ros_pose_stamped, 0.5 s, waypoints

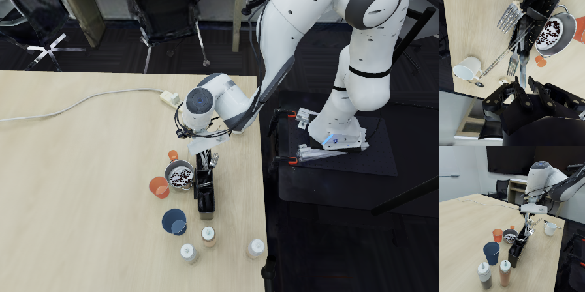R 549 142 173, 18 -29 -94, 85 53 0, 32. Camera 390 642 982, 6 -49 -87, -99 -12 0
pose: {position: {x: 0.5493, y: 0.1416, z: 0.1730}, orientation: {x: 0.475, y: 0.863, z: -0.084, w: 0.150}}
gripper: {position: 0.0316}

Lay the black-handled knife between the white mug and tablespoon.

pose: {position: {x: 0.5515, y: 0.1398, z: 0.1630}, orientation: {x: 0.476, y: 0.862, z: -0.083, w: 0.152}}
gripper: {position: 0.0000}
